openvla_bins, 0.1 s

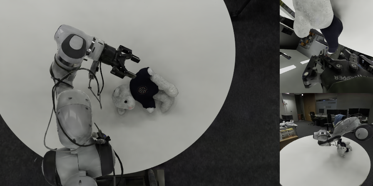R -11 -101 1119, 88 39 29, 18 -81 55, 80. Camera 1243, 0 -13 -99

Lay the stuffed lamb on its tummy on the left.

132 130 130 128 128 128 234
